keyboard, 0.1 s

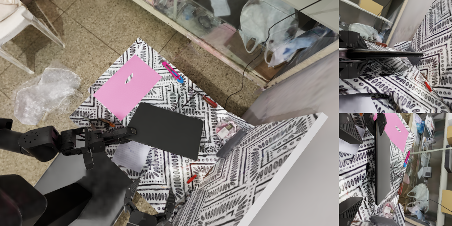R -49 648 -122, 23 61 76, 95 1 -30, 108. L -161 752 48, 91 33 23, -18 84 -52, 22. Camera 861, 0 98 19, 100 0 0

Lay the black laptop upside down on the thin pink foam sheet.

L> d3 r9 w7 k3 j1 x22
